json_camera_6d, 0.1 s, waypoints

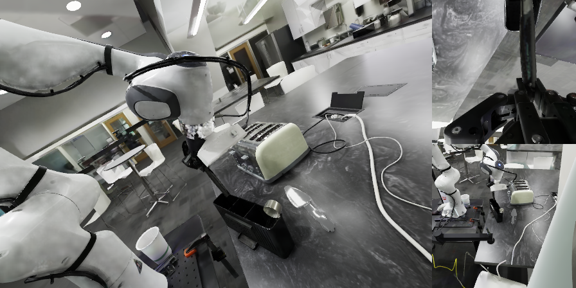R -39 73 587, 5 68 73, -71 54 -45, 15. Camera 473, -48 -83 -30
{"arm": {"position": [-0.039, 0.073, 0.587], "rotation": [0.702, 0.499, -0.508, -0.711, 0.540, -0.451], "gripper": 0.015}}

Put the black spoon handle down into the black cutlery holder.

{"arm": {"position": [-0.054, 0.079, 0.603], "rotation": [0.729, 0.523, -0.442, -0.685, 0.559, -0.467], "gripper": 0.000}}
